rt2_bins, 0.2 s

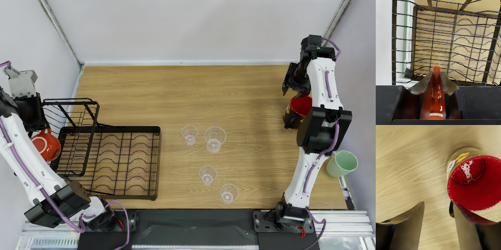R 446 -375 162, 31 -9 -95, -38 -93 -4, 43. L 214 439 329, 56 7 -83, 13 -99 0, 12. Camera -169 1 969, 51 2 -86, 1 -100 -2

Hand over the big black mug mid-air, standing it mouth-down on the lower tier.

0 128 129 128 130 128 128 127 128 128 128 128 127 128 255
